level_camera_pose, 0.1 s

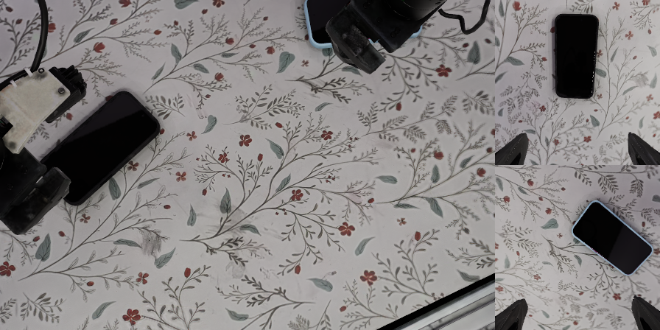R 143 613 325, -16 98 15, 70 0 72, 95. L -223 607 161, 12 98 17, 73 3 -68, 93. Camera 746, 1 97 26, 100 -1 0
R536653331484598515570500572095 L444652290512598517573503432093

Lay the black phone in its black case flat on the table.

L444652289513598515573501431095
